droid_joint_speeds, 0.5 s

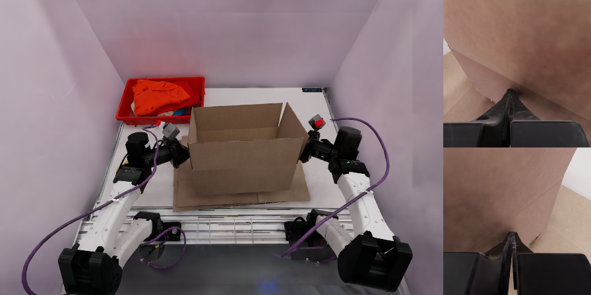R joints -11 55 37 -16 -59 -13, 265 -212 194, 59 75 -30, 71 -66 -27, 0. L joints -6 51 35 -9 49 2, 248 151 201, 52 -81 -27, -77 -58 28, 0. Camera -122 25 855, 51 2 -86, 0 -100 -2

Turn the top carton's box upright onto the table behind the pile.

[-0.06, 0.45, 0.14, 0.49, -0.07, 0.03, 1.00, -0.09, 0.50, 0.16, 0.46, -0.09, 0.02, 1.00]
